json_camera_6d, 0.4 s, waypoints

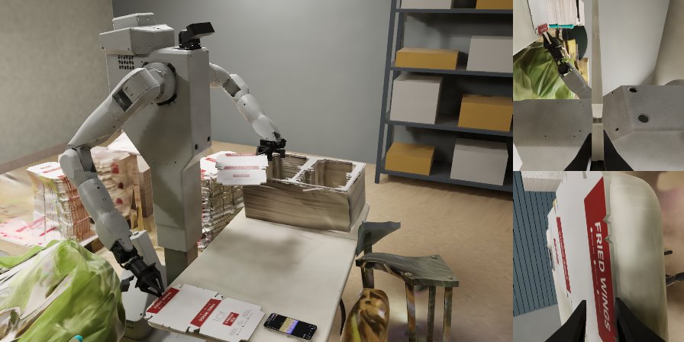R -344 431 1665, 70 60 -39, -35 76 55, 23. L 5 -74 2190, -48 31 -82, 0 -94 -35, 6. Camera 997, 0 -94 -34
{"right": {"position": [-0.344, 0.431, 1.665], "rotation": [-0.626, 0.249, -0.739, -0.351, 0.757, 0.552], "gripper": 0.023}, "left": {"position": [0.005, -0.074, 2.190], "rotation": [0.876, 0.173, -0.450, 0.004, -0.936, -0.352], "gripper": 0.006}}

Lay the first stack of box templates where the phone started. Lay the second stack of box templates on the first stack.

{"right": {"position": [-0.338, 0.433, 1.660], "rotation": [-0.621, 0.244, -0.745, -0.356, 0.758, 0.546], "gripper": 0.023}, "left": {"position": [0.005, -0.074, 2.190], "rotation": [0.876, 0.173, -0.450, 0.005, -0.936, -0.351], "gripper": 0.000}}
